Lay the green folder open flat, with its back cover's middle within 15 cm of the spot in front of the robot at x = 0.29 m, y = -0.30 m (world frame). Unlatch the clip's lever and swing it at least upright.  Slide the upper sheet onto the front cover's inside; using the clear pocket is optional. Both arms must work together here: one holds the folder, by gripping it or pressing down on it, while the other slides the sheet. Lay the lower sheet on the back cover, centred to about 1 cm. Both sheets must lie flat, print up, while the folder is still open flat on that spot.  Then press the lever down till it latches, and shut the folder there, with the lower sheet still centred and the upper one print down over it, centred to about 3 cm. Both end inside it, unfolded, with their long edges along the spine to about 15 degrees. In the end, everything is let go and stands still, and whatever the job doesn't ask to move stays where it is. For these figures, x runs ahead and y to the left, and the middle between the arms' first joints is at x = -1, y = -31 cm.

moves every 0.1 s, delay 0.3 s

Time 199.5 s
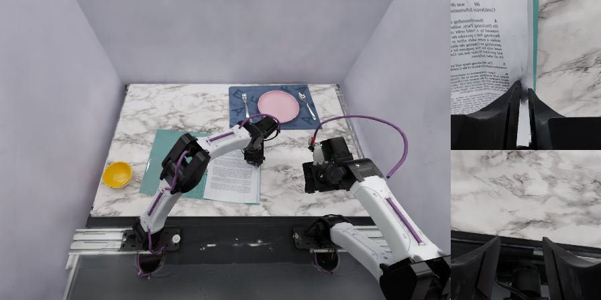C561 R576686319494595532599501515051 L530704352523595519597479489008

L500504501
L500502501
hold
hold
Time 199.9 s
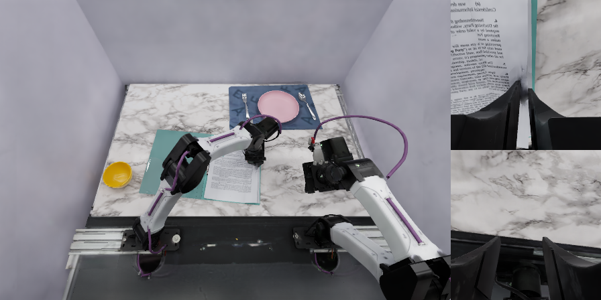C561 R576686319494595532599501515051 L530704352522595521597480489008

hold
hold
hold
L498500499
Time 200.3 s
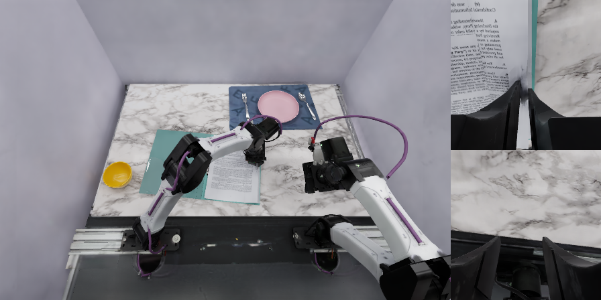C561 R576686319494595532599501515051 L531705353521595522598480490008

L498500499
L498500499
L498500499
L498500499500500500522
L499500498500500500522
L499500499500500500519
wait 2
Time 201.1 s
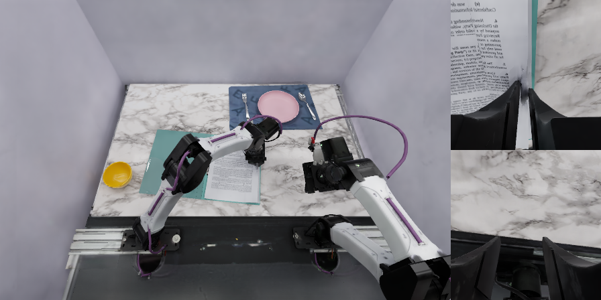C561 R576686319494595532599501515051 L531705353521595522598481490019

L499500499
L499500499
L499488499500500495500
L499476499500500489500
